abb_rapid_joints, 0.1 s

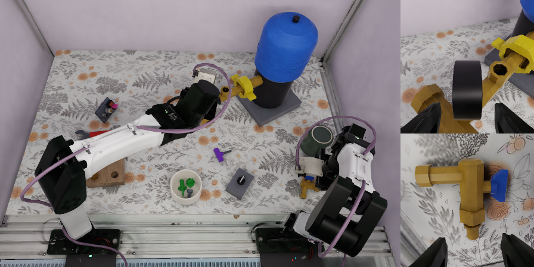R joints -31 74 44 -57 3 -106, 168 -420 72, 2 -9 -100, 96 -26 4, 42. L joints -53 101 85 -20 -30 -20, 368 -44 253, 83 -26 -50, -29 -96 2, 44. Camera -161 4 956, 49 -4 -87, -1 -100 4
T_ROB_R: MoveAbsJ [-30.8,73.7,44.3,-56.8,3.4,-106.5], vmax, fine, tool0;
T_ROB_R: g_MoveTo 42.2;
T_ROB_L: MoveAbsJ [-53.2,100.6,85.2,-19.5,-30.2,-20.5], vmax, fine, tool0;
T_ROB_L: g_MoveTo 44.4;

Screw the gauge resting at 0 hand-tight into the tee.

T_ROB_R: g_MoveTo 43.5;
T_ROB_L: MoveAbsJ [-51.7,103.7,86.8,-17.7,-28.2,-19.5], vmax, fine, tool0;
